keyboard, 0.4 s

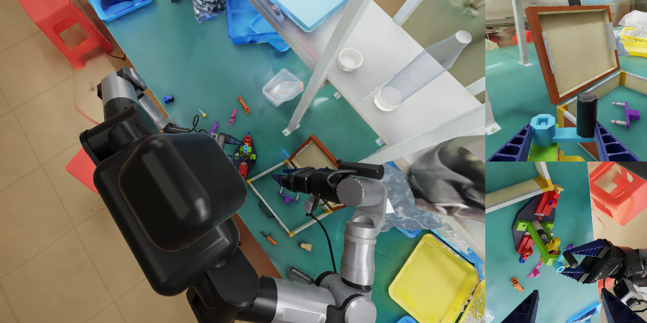R 122 763 134, -56 79 23, -80 -46 -38, 54. L -1 887 249, 99 -1 -14, -14 0 -99, 53. Camera 1044, 0 97 23, 100 0 0

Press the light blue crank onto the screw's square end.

R> x1 L> a1 f4 s1 x6
